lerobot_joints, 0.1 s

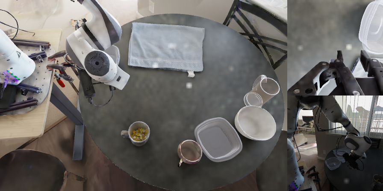R joints 5 23 -28 -128 44 125 -67, 467 -115 128, -3 44 -90, -20 88 44, 36. Camera 586 -590 849, 3 45 -89, 100 -7 0
{"j1.pos": 4.9, "j2.pos": 22.6, "j3.pos": -28.2, "j4.pos": -128.2, "j5.pos": 44.2, "j6.pos": 125.0, "j7.pos": -66.8, "grip.pos": 41}

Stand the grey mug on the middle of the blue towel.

{"j1.pos": 1.6, "j2.pos": 27.8, "j3.pos": -29.8, "j4.pos": -119.0, "j5.pos": 37.8, "j6.pos": 128.1, "j7.pos": -73.0, "grip.pos": 41}
